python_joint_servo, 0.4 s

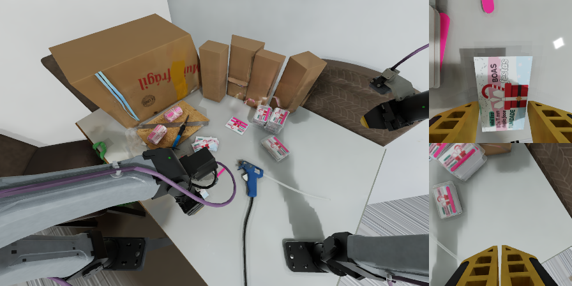R joints -26 94 95 -75 -17 -44, 331 -424 219, 36 14 -92, 34 -94 -1, 0. L joints -54 95 57 -50 4 -4, 152 77 38, -4 -7 -100, -77 -63 8, 48. Camera 61 -2 547, 51 1 -86, 1 -100 0
right.servo_j([-0.462, 1.642, 1.654, -1.303, -0.292, -0.769])
right.gripper.move(0.000)
left.servo_j([-0.950, 1.652, 0.987, -0.873, 0.073, -0.067])
left.gripper.move(0.048)

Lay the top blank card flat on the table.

left.servo_j([-0.958, 1.626, 0.929, -0.783, 0.046, -0.098])
left.gripper.move(0.043)
